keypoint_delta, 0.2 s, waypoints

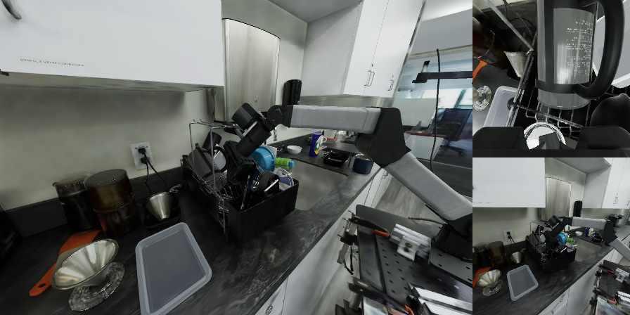R -19 239 445, -65 74 18, 59 35 73, 17. Camera 410, 0 35 94, 100 1 0

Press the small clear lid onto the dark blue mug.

R494514492499501490503505497
